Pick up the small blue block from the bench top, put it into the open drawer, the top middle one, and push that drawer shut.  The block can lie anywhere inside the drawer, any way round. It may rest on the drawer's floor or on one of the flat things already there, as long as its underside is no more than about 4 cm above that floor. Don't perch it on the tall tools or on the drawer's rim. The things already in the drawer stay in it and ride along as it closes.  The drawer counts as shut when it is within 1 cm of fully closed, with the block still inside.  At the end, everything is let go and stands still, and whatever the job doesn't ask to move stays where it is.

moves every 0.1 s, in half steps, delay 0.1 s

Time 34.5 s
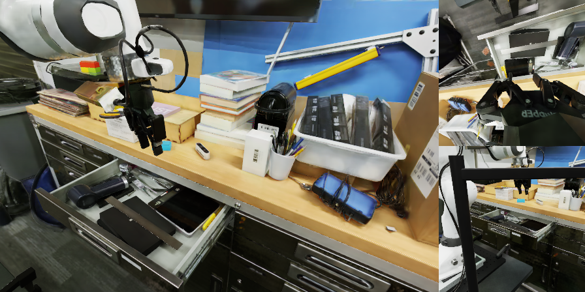C528 R460568369513599500431510572056e400458270

R489512593509536505500
R488514597511536506500
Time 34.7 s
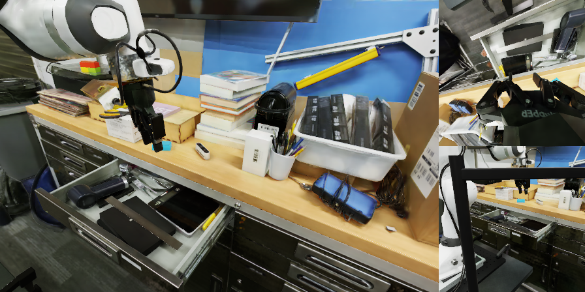C528 R459569376513599501438507578056e403458274

R488514601511538506500
R489512593511536506500
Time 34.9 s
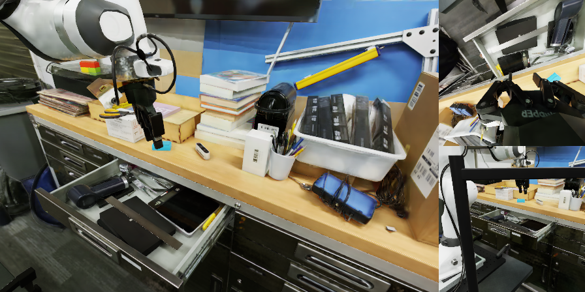C528 R458570382512599502444505583056e405459278

R486514597509538505500
R488514601511538506500
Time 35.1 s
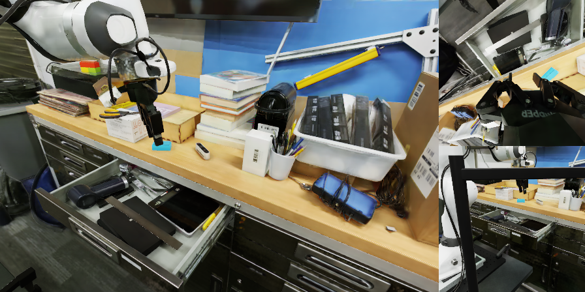C528 R457570388512599504451502587056e407460282

R489514593509534505500
R491516596509534505500
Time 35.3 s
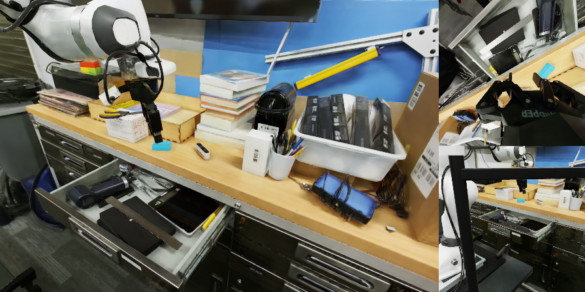C528 R456571394511599505459500591056e409462286

R490520600509536505500
R491518590510534503500
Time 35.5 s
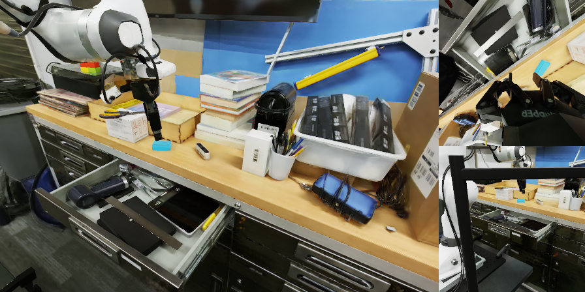C528 R455572400510599507467497594056e410464290

R491524592508532503500
R494526588508530503500
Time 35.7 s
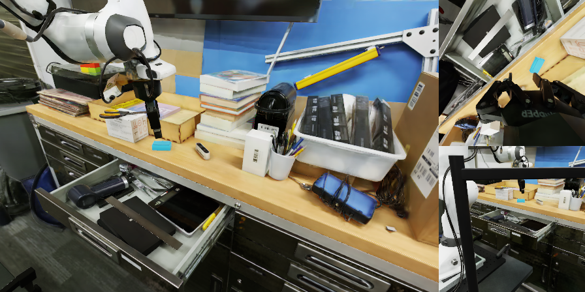C528 R454574406509599508474495596056e412466294

R496524582506526501500
R501522567504520501500
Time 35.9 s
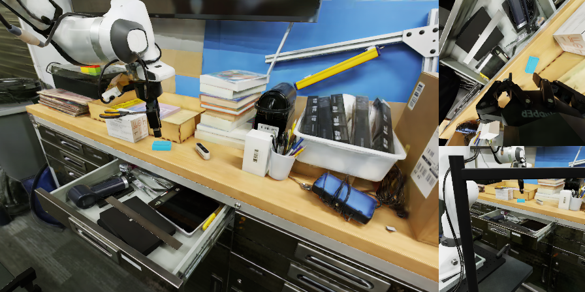C528 R452575411509599509480493598056e413468298

R502520557504516499500
R503518547502514498500
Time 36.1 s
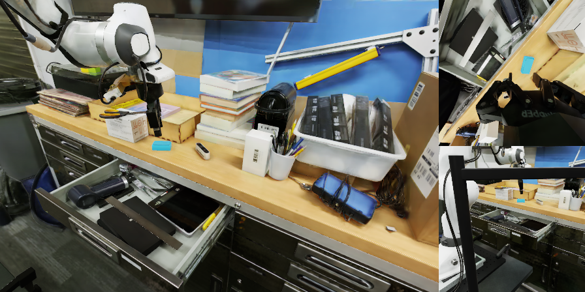C528 R452577415508599510484492598056e414470301

R505516539502512498500
R505514535502510498500
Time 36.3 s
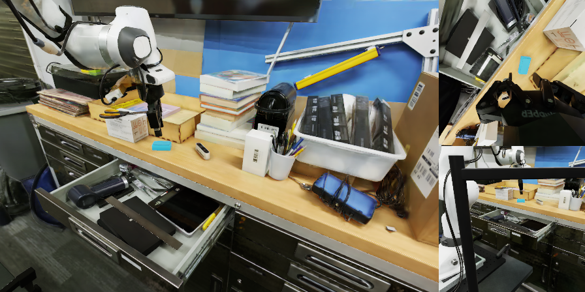C528 R452578418508599510487491599056e415471303

R506512529502510498500
R506512527502510498500
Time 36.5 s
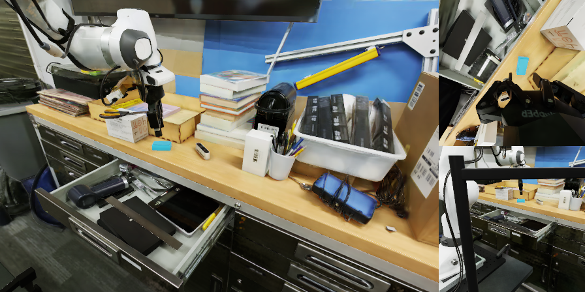C528 R451579419508599510488491599056e415472304

R506512527503508496500
R504512527503508496500
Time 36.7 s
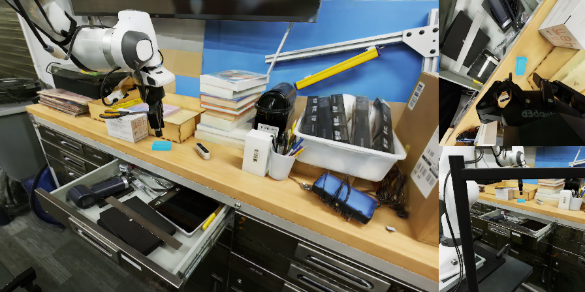C528 R451580421508599510490490599056e416473306

R505510523501506496500
R506506517500506498500
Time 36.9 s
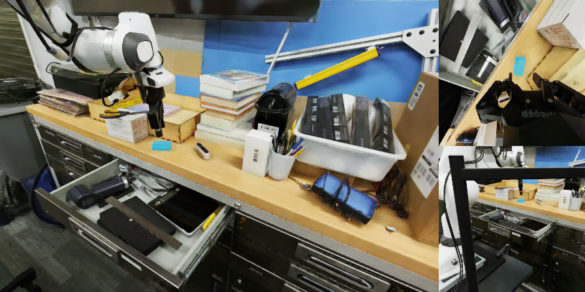C528 R451580422508599511491490599056e416474306

R507504511
R507502507
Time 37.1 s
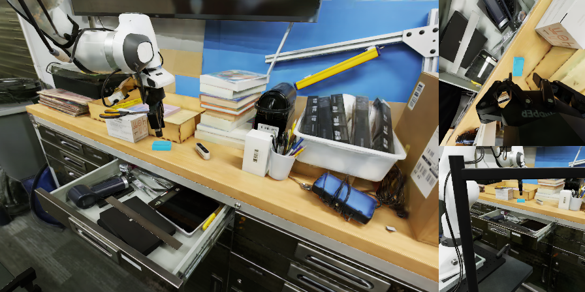C528 R451581423508599511491490599056e416474307

R505502505
R505502505
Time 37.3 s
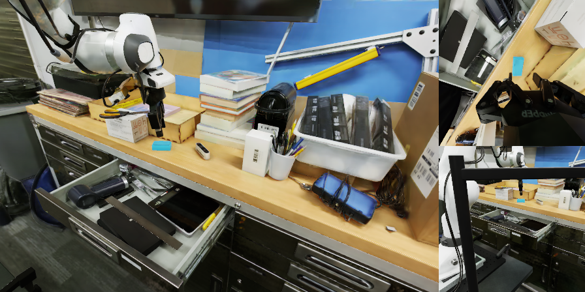C528 R452581423508599511492490599056e416474307

R503502505
R502502502
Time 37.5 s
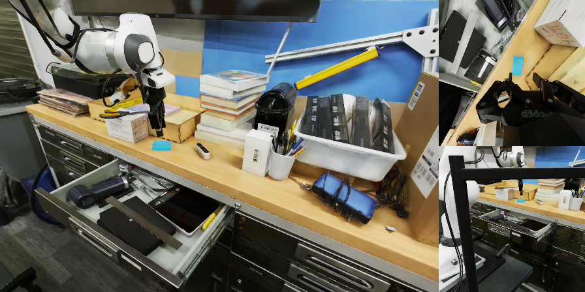C528 R452581423509599511493490599056e416475308

hold
hold
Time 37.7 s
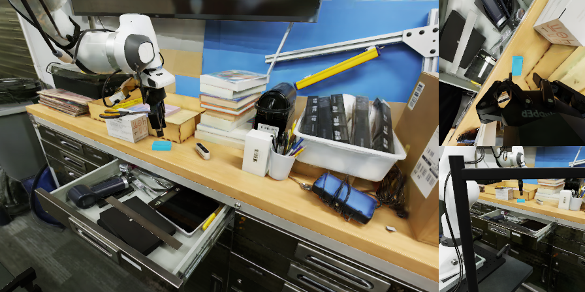C528 R452581424509599511493490599056e416475308

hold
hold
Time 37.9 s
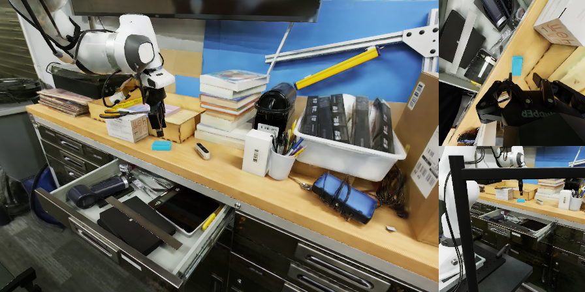C528 R452581424510599511493490599056e416475308

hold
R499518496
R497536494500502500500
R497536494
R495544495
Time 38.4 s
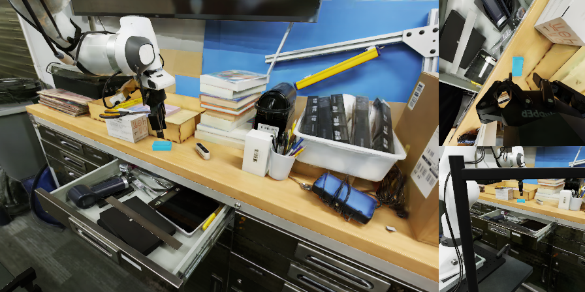C528 R452584423509599510494491599056e416476309

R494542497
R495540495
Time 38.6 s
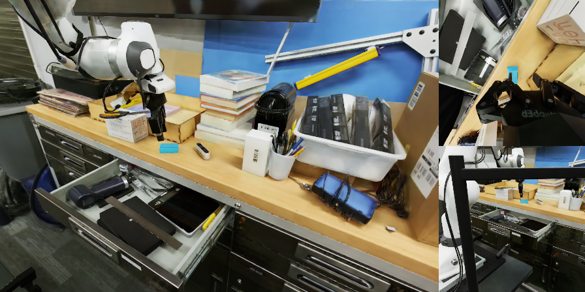C528 R452587423509599509494491599056e417477310

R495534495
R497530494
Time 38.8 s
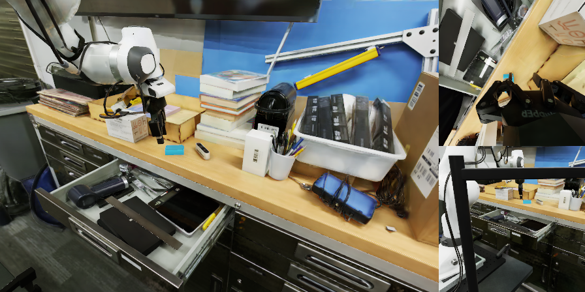C528 R452589423509599509494491599056e417477311

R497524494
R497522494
